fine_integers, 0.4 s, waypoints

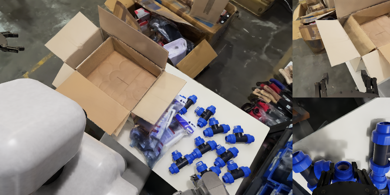R 151 -429 85, -1 -1 -100, 55 84 -2, 38. L 256 551 419, 73 -37 -58, -46 -89 -1, 72. Camera 108 -176 1058, 30 18 -94, 50 -86 0
15142,-42865,8457,-8985,-30019,267,3764,25631,55072,41950,25502,-6283,13143,7240

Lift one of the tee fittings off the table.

16131,-42042,10140,-8926,-30172,-27,0,25631,55072,41950,25502,-6283,13143,7240
